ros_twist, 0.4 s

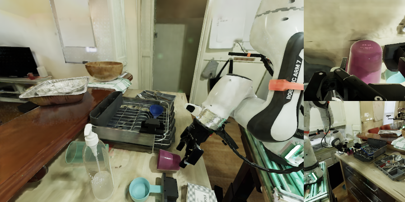R 410 268 62, 34 27 -90, -33 93 15, 80. Camera 385 610 458, 36 -82 -44, -91 -41 3

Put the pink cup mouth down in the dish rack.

twist: {linear: {x: 0.022, y: 0.002, z: -0.038}, angular: {x: -0.08, y: -0.03, z: 0.00}}
gripper: {position: 0.080}
